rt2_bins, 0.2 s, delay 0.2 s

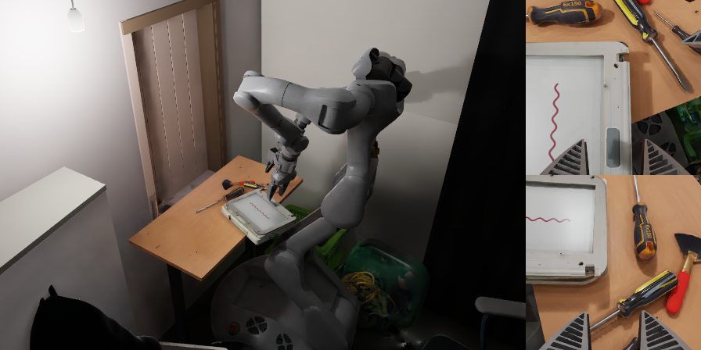R 399 -217 93, 35 40 -84, 84 -53 9, 45. L 327 -69 92, 27 -15 -95, -53 -85 -2, 49. Camera -235 1462 1308, 31 -77 -56, -93 -37 0

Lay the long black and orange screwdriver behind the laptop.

0 128 128 128 128 128 128 157 119 141 126 130 133 128 147
